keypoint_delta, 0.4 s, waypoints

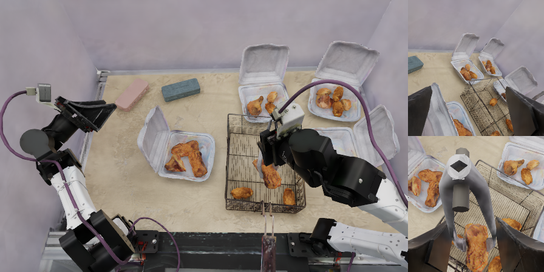R 133 649 358, -39 41 83, 90 -2 43, 51. L -301 609 457, 61 -13 78, 60 -57 -56, 87. Camera 986, -5 87 50, 100 5 0

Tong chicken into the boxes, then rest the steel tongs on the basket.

R529494518517502506469503486 L500500500503498498497503503
